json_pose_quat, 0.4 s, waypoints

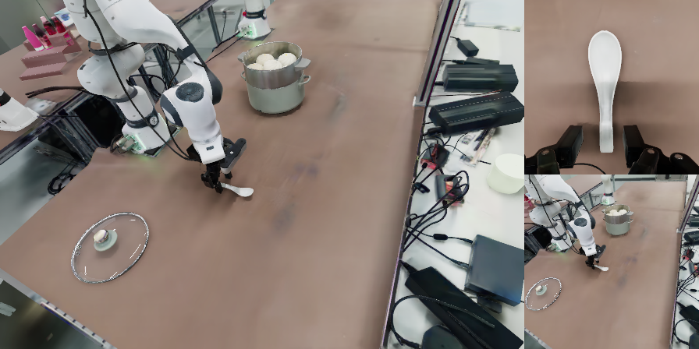R 433 -132 26, -2 1 -100, -2 -100 -1, 45. Camera 910 -598 746, -38 56 -74, 90 42 -14
{"arm": {"position": [0.433, -0.132, 0.026], "rotation": [0.004, -1.000, 0.009, 0.012], "gripper": 0.045}}

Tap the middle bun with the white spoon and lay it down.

{"arm": {"position": [0.438, -0.136, 0.013], "rotation": [0.001, -1.000, 0.009, 0.007], "gripper": 0.044}}
